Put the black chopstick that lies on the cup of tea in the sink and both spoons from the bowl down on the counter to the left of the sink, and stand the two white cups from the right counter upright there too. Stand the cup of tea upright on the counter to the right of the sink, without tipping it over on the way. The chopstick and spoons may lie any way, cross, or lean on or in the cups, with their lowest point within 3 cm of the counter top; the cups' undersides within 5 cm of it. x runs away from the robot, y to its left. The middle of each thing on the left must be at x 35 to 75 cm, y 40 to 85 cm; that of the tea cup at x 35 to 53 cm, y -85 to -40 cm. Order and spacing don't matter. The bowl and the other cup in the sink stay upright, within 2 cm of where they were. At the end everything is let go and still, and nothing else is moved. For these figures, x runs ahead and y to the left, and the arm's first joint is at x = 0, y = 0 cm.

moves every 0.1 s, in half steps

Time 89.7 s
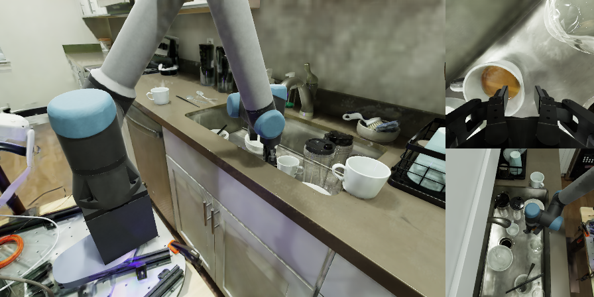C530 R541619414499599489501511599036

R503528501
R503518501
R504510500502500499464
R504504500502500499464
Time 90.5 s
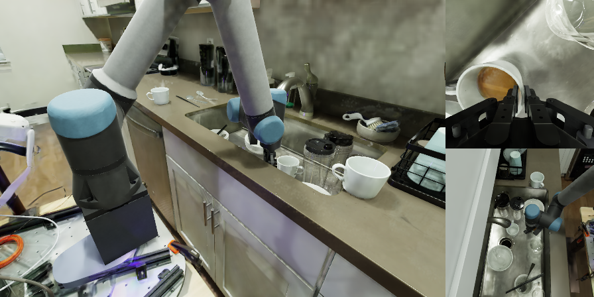C530 R541622414500599490501510599008

R498498501500500500492
R498498501500500500492
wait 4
R498474508
R497450515
R494424523
R496404530
R496382530
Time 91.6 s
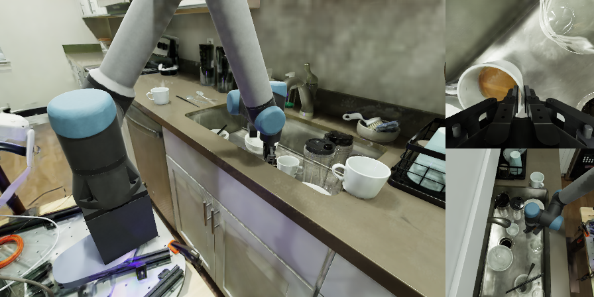C530 R541615416499599489501511599008

R497366529
R500346521
R500332513
R504326495
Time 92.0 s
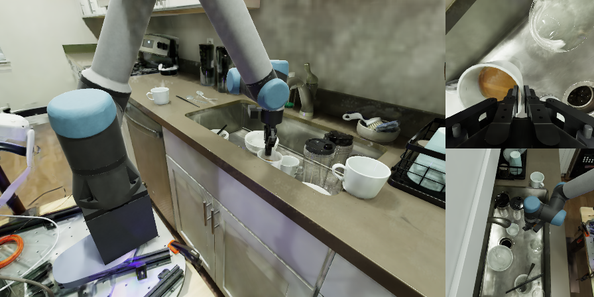C530 R540598418499599489501511599008

R507324480500496500493
R517340443500492500493
R525356412500488500493
R533372384502486499493
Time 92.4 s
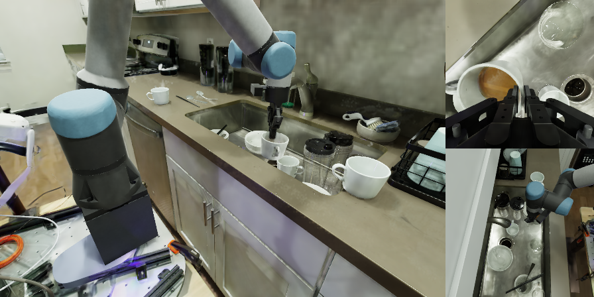C530 R542579413499599489498510599008

R537384366502484499493
R529414394501488497493
R529418389499488498493
R529418385499488498493
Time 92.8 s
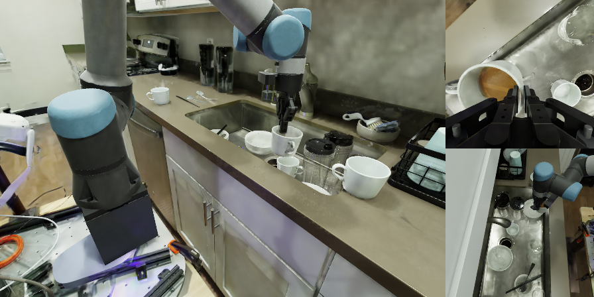C530 R546568399500599490492510599008

R533410371500486500493
R536404360500484500493
R538398355500482500493
R531420388500486500493
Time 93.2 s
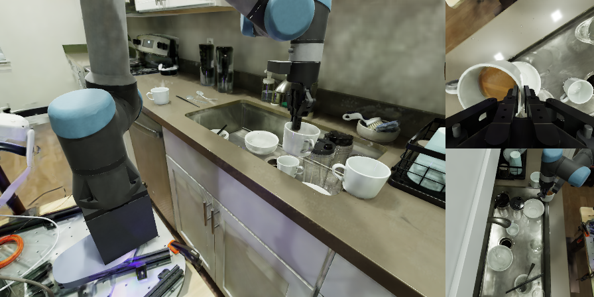C530 R550558383500599490486510599008

R530418386501486497493
R530416384501486497493
R534410373501486497493
R536404365499486498493
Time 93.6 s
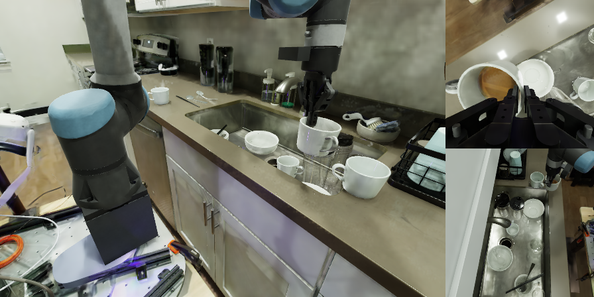C530 R553549369501600490480510598008

R537402362499484498493
R531414381499486498493
R526426397500488500493
R518448429500492500493
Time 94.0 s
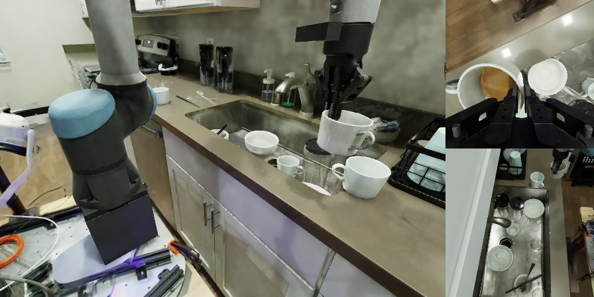C530 R557539354501600490474510596008

R512464455
R507476476
R503484489
R502488495
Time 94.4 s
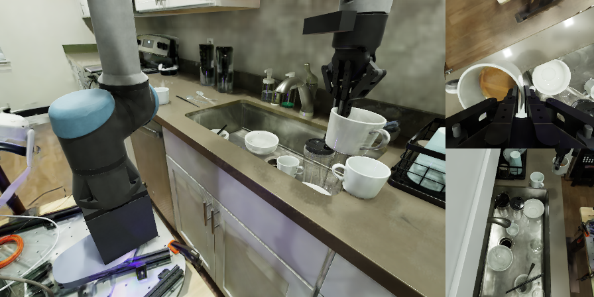C530 R558537350501600491473509596008

R501490497
R501492497
R502494499
hold
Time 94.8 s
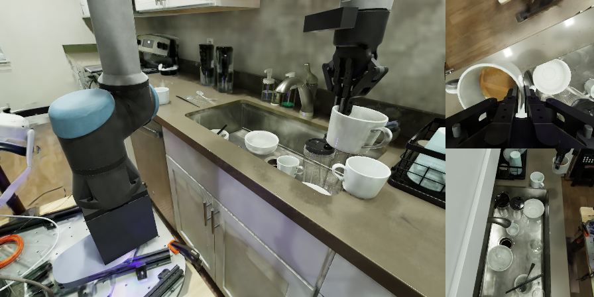C530 R558536350502600490473510596008

hold
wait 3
R506510494500496500493
R528530480500488500493
R559562457500476500493
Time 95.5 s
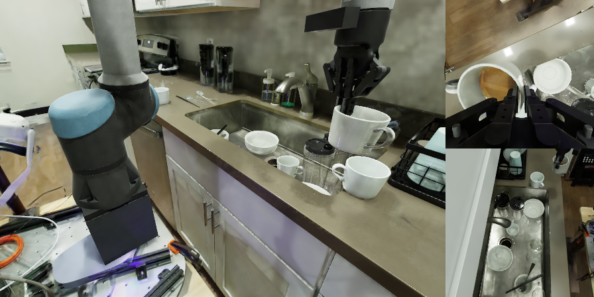C530 R559536349502600490471510595008

R587598433500462500493
R608630410500450500493
R616652394500444500493
R611660390500442500493
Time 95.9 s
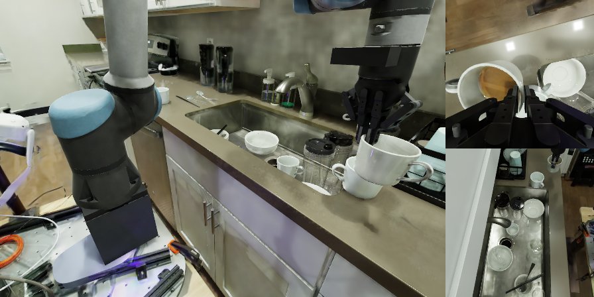C530 R571549340504600491454510588008

R595652399500448500493
R572624418500458500493
R548586445500472500493
R528554467500484500493
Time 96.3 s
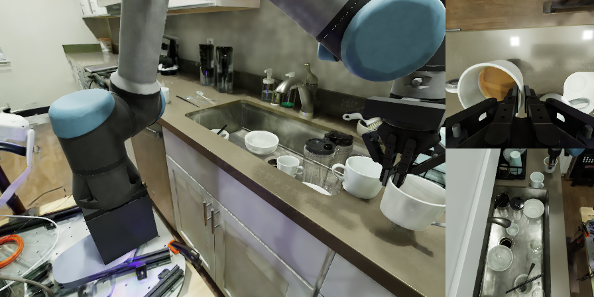C530 R581564330506599492439510578008

R513532482500492500493
R507518492
R503512496
R501508497
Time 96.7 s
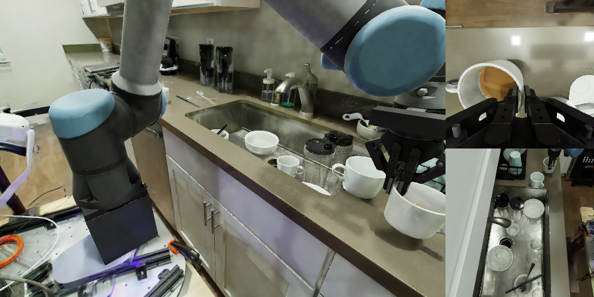C530 R582567328506599492437510577008

R501506497
R499504498
hold
hold
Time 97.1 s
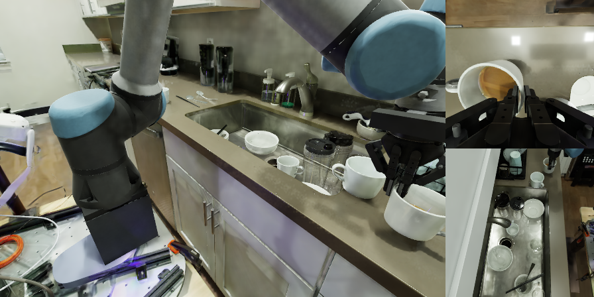C530 R582567328506599492437510577008

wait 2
R499510503
R499520503
R499530503
R498538501
R498538501
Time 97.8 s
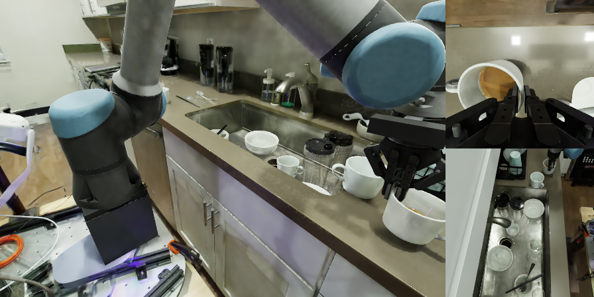C530 R582570328506599492437510577008

R498538501
R499528503
R499520503
R498512501500500500529
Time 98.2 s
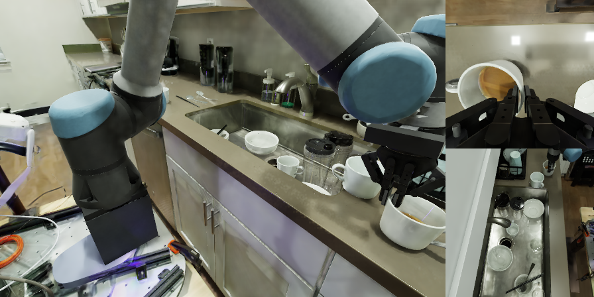C530 R582574328506599492437510577008

R498508501500498500529
R498504501500498500529
R499502503500500500529
R498502501500500500516
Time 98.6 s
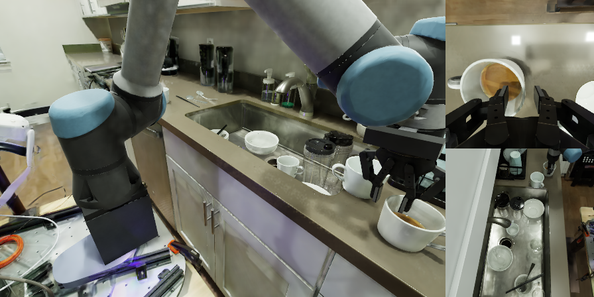C530 R582574328507599492437511577036

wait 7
R500480500
R500460500
R505432509500502500500
R507408517502506499500
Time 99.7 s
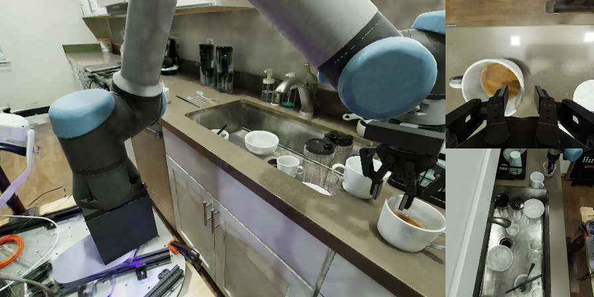C530 R582571328506600492437510577037

R513404536502514499500
R518406554504520498500
R518422559504522498500
R517436557504520498500
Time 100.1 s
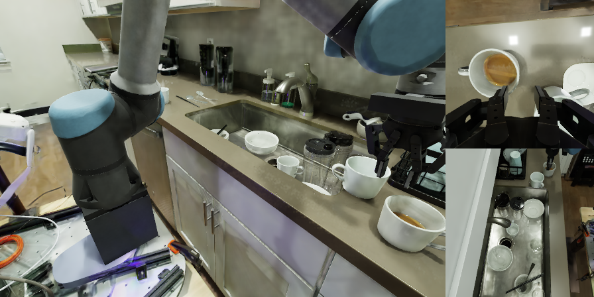C530 R583561333505600493442509581037

R513456541503514496500
R510470527501510497500
R506478515
R505484509
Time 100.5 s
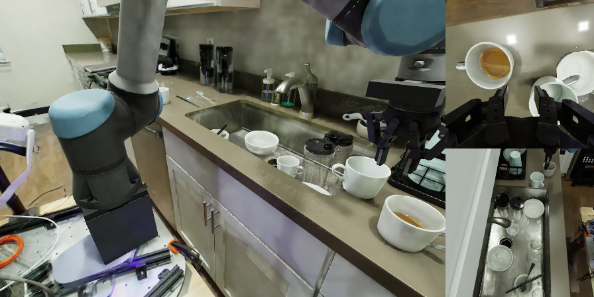C530 R584558337505600493447508584037

R503486505
R504488503
R503490501
R503492501
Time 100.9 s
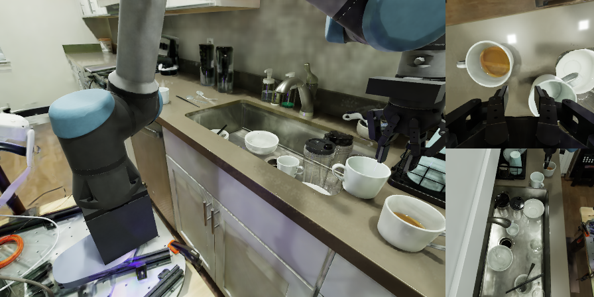C530 R584557337506600493447509585037

R500496500
hold
hold
hold
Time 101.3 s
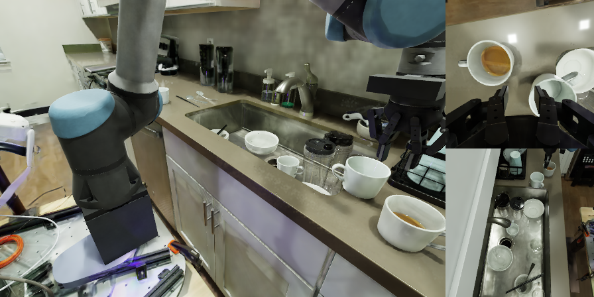C530 R585556337506600493447509584037

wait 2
R498504501503502501500
R499506503504510500500
R497508506506522499500
R496510509508538498500
R492514511511552499500
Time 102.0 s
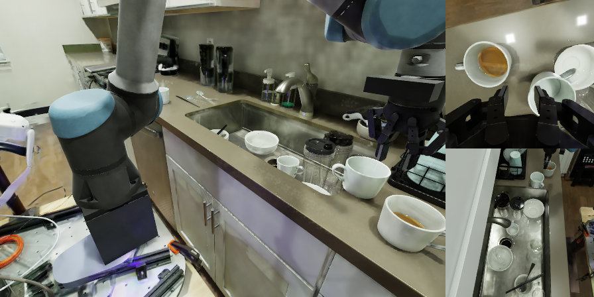C530 R584557338506600495454507588037

R491514514513566500500
R489516517515576499500
R488518520518586499500
R486518521519590501500
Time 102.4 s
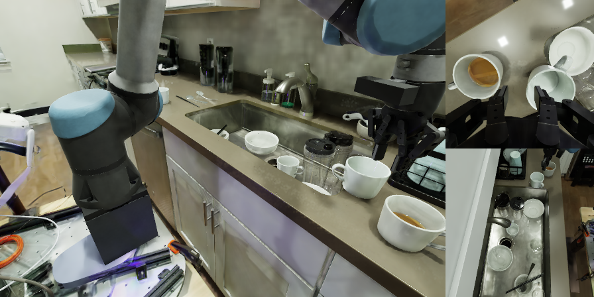C530 R583559341506600499482502598037

R487518523520594503500
R489516522518592504500
R488514520518590504500
R490512519516582505500
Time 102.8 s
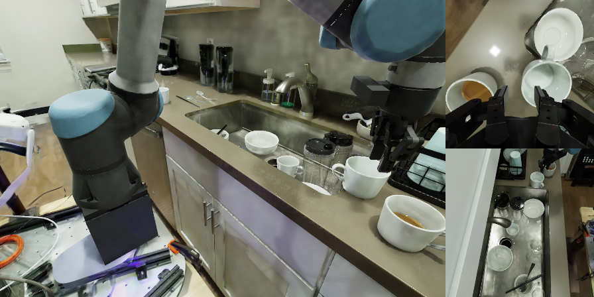C530 R582561343505600504516495599037

R491512516514574506500
R491508514512560505500
R494506510509544504500
R496504505506530503500
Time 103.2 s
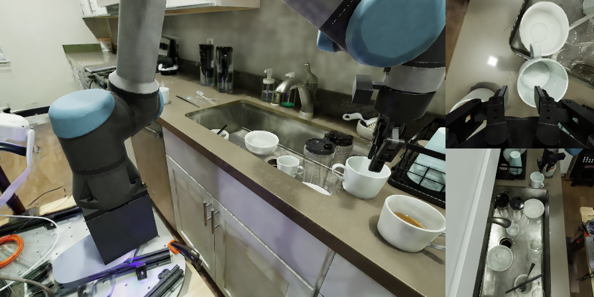C530 R581562345505600509545490589037

R496502502504518503500
R497502499501510502500
hold
hold
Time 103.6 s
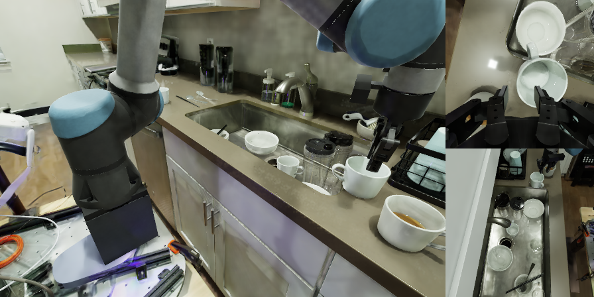C530 R581562346505599509550490586037

hold
hold
R499510498
R500520500
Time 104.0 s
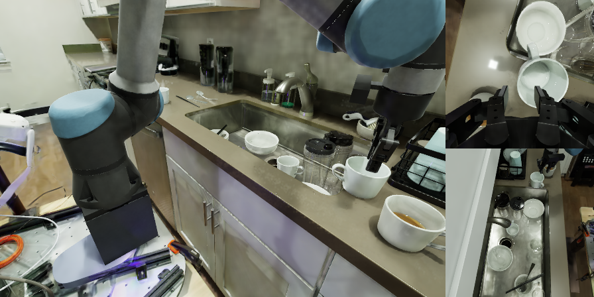C530 R580563346505599509551490586037

R502530499
R502538499
R502544499
R502546499
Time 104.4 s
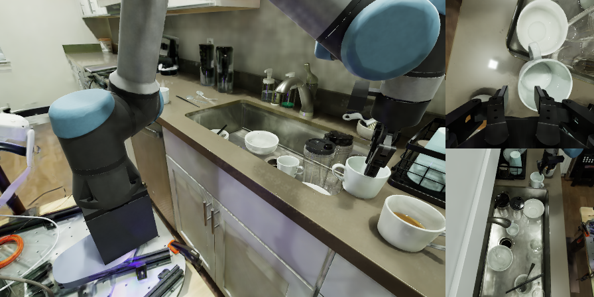C530 R580566346505599509551490586037

R500548500
R500548500
R500546500
R500544500
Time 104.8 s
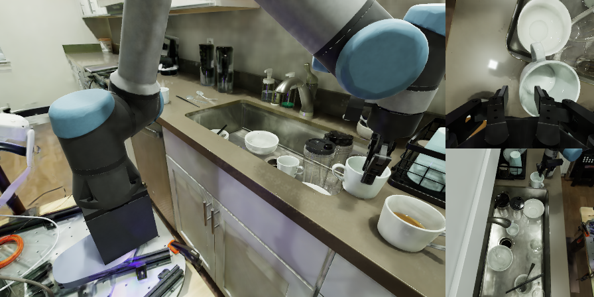C530 R580571346505599509551490586037

R502534499
R502524499
R502516499500498500464
R501512502500498500464
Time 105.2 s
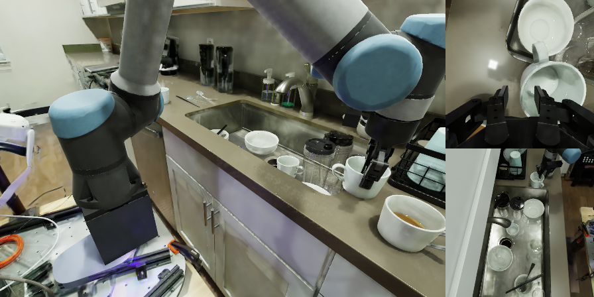C530 R580574345505599509551490586036

R501508502500498500464
R501506502
R501504502500500500480
R500502500500500500493
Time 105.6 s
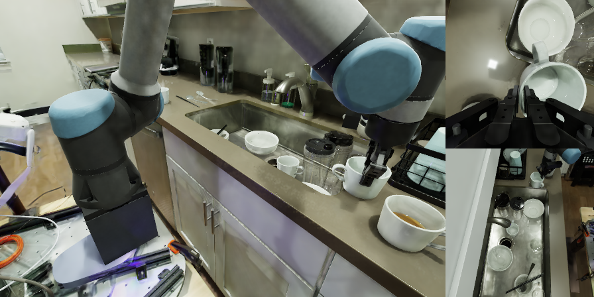C530 R581574345505599509550490586007

R500502500500500500493
R498502501500500500493
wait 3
R498502501
R496478502
R496452502
R496422505
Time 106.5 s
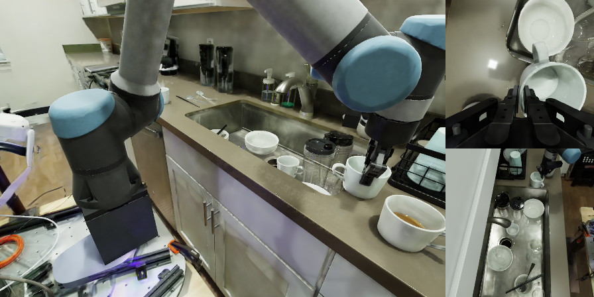C530 R580574345505599509550490586007

R498394505
R489376533500496500493
R476368561500494500493
R463370595499490498493
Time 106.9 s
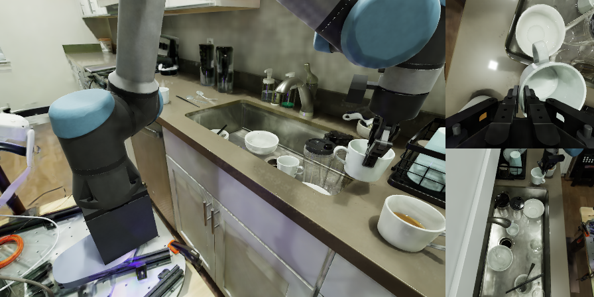C530 R579561348504600509549490586007

R451374620499486498493
R458402600499488498493
R454404609501488497493
R452406617501488497493
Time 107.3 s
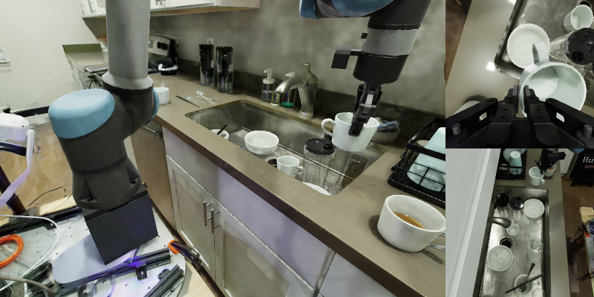C530 R573549361503600509545490589007

R445398630501486497493
R455418606499488498493
R452412612499488498493
R450408618499486498493
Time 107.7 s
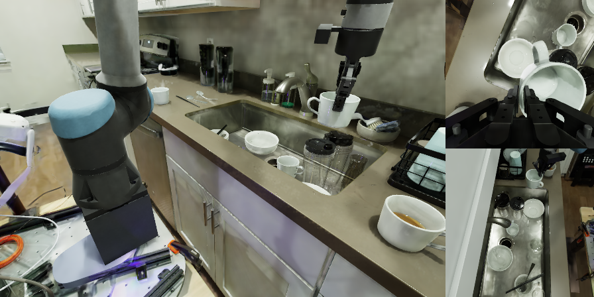C530 R568540375503600509540490591007

R443400631499486498493
R455416606499488498493
R452412612501488497493
R449408616501488497493
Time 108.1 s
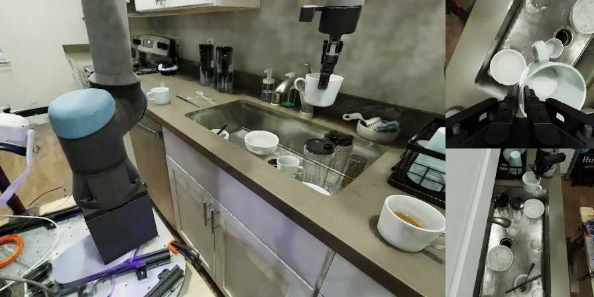C530 R562530388502600509535491593007

R443398631501486497493
R454416604501488497493
R451412611501488497493
R451412611499488498493
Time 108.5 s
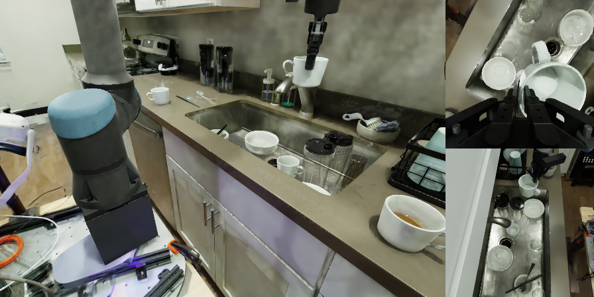C530 R556521402502600509531490595007

R447408617499488498493
R452416605499488498493
R457426589501490497493
R470444562501492497493
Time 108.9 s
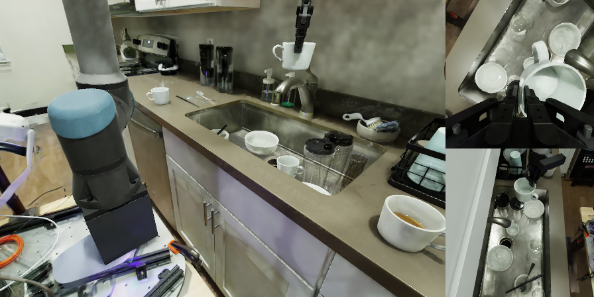C530 R551513413501600509527491596007

R480460538
R487472523
R491480514
R495484507
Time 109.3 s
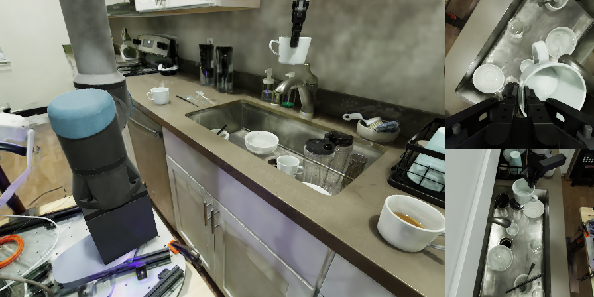C530 R549510417502600509525491597007

R496486505
R497490504
R498494501
hold
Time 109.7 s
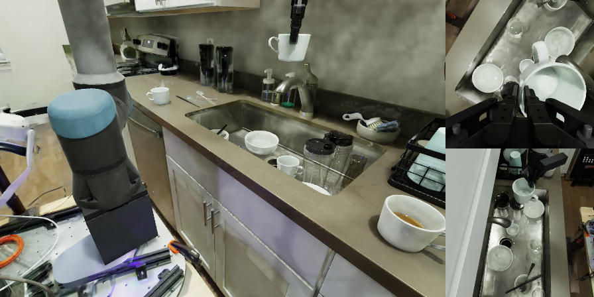C530 R549508418502600509524490597007

hold
hold
R502504499
R502504499
R502504499
R502504499
R502504499
R502504499
R502504499
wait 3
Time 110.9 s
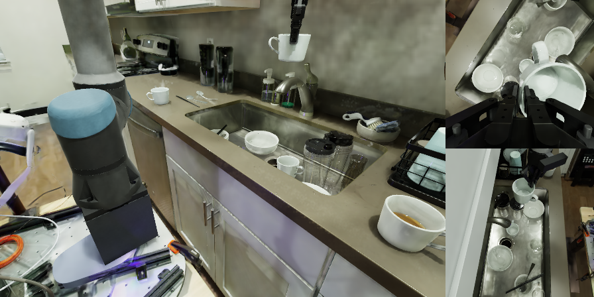C530 R549509418502600510524490597007

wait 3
R497504511
R483520541500496500493
R462544589500492500493
R430572644500486500493
R392602699500480500493
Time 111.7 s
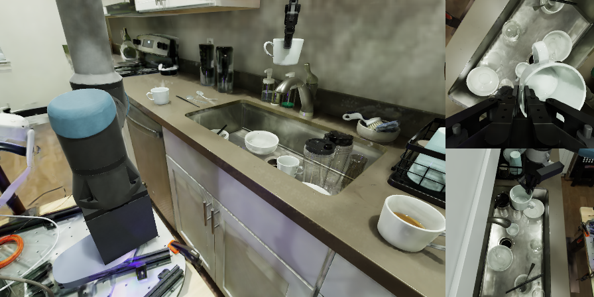C530 R545513427502600510522490597007

R404586668500482500493
R366606697500478500493
R321622717500476500493
R347600676500480500493
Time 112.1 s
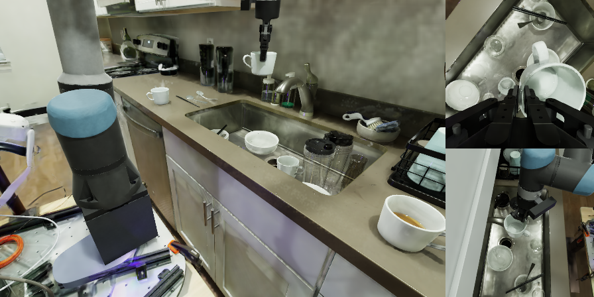C530 R533524447501600510514490598007

R299618692500476500493
R343588639500482500493
R292608653500478500493
R337582611500482500493
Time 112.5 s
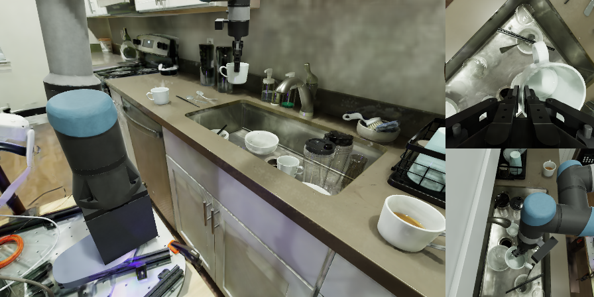C530 R509538470500599510505490599007

R283602624500478500493
R330578589500484500493
R281596595500480500493
R243606589500478500493
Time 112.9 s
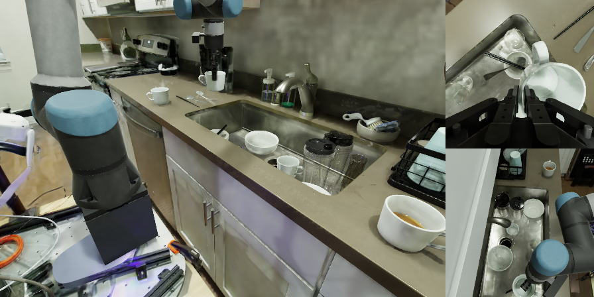C530 R486549483499599510497490599007

R286588567500482500493
R269592556500480500493
R276586539500480500493
R290580527500482500493
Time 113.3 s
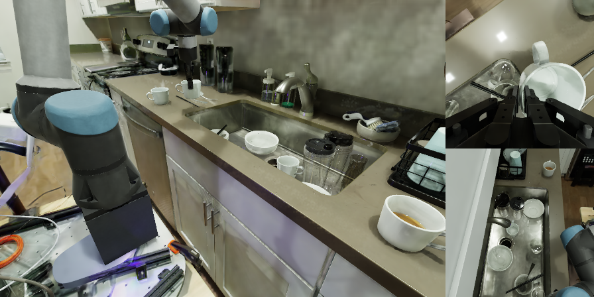C530 R459560491498599510489490599007

R327564516500486500493
R381542507500490500493
R428526502500494500493
R462512500
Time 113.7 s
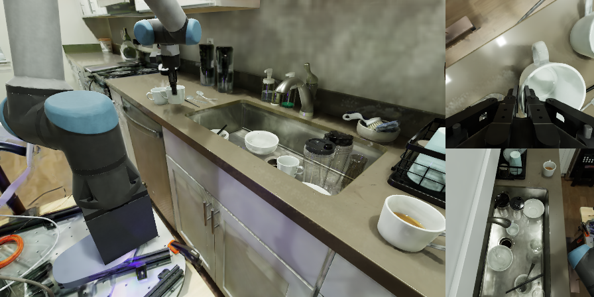C530 R442567492498599510484490598007

R479506500
R489502501
R494502501
hold
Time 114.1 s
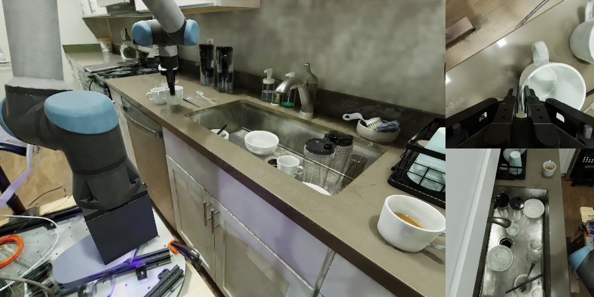C530 R441567492498599510484490598007

hold
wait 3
R502508499
R502518499
R502528499
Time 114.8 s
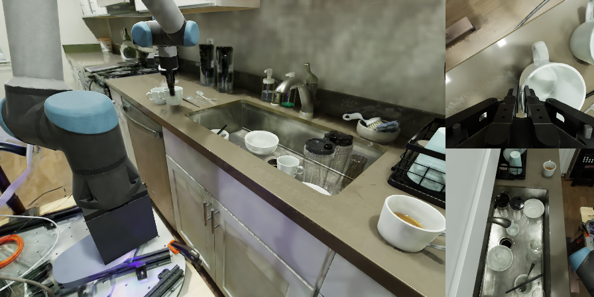C530 R440568492498599510483490598007

R502536499
R502536499
R502536499
R502528499
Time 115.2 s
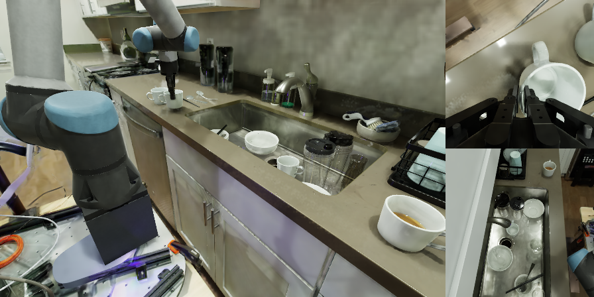C530 R440572492498599510483490598007

R502518499
R502510499500500500529
R502506499500500500529
R502502499500500500529
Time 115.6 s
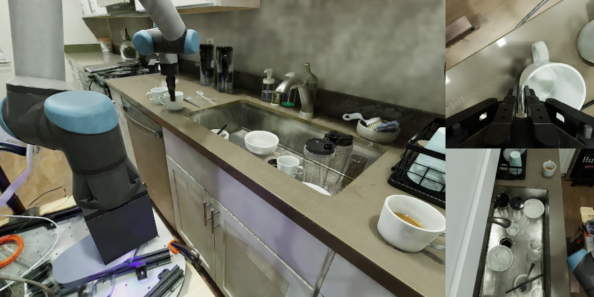C530 R440574492498599510483490598013

R502502499500500500529
R502502499500500500517
hold
hold
